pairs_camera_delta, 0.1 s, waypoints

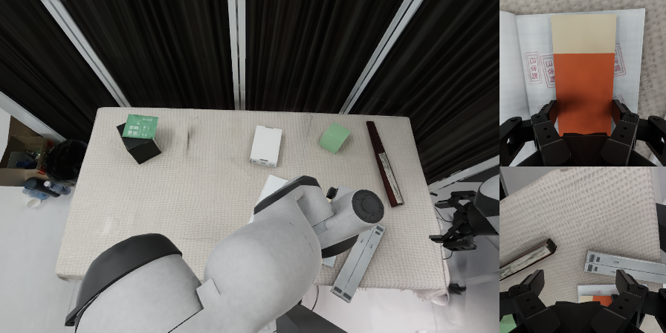R 488 144 697, -25 26 93, -39 86 -34, 85. L 226 192 830, -2 35 94, 91 38 -12, 64. Camera 863, 2 -36 -93

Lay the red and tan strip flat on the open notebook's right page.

R: position x=+4 y=-4 z=+7 rotation rx=+0.4 ry=-0.3 rz=+0.1 | L: position x=+2 y=-1 z=+2 rotation rx=-0.9 ry=-0.2 rz=-0.8 grip=-40
